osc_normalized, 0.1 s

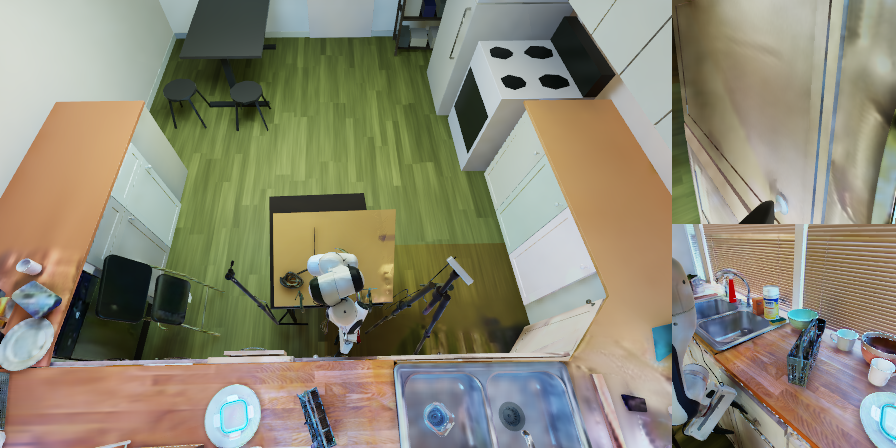R 353 -8 -148, 51 -45 -73, 81 -4 59, 79. Camera 576 -22 1701, -48 3 -88, 7 100 0

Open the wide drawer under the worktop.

[0.000, -0.002, -0.002, 0.000, 0.000, 0.000, -0.99]
